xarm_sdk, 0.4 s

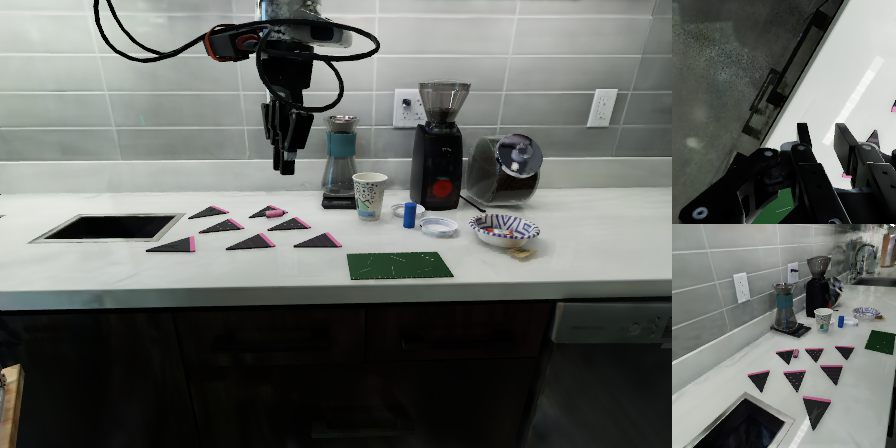R 515 76 224, -7 5 -100, 8 100 4, 24. Camera 261 -426 351, 53 76 -38, 82 -58 0
arm.set_servo_cartesian([515.1, 75.9, 224.4, 177.6, -4.2, 175.8])
arm.set_gripper_position(235)

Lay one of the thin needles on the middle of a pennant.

arm.set_servo_cartesian([575.8, 61.1, 172.0, 178.9, -2.4, 177.6])
arm.set_gripper_position(232)
